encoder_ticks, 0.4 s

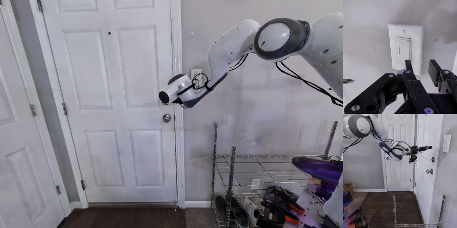R joints 14 36 0 -84 -104 94 127, 792 -58 462, 41 -89 18, 90 43 7, 29. Camera 55 616 499, 79 -55 -26, -58 -81 -4
2209,2460,2053,1092,863,3113,3495,29

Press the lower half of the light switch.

2238,2422,2064,1029,893,3058,3525,61
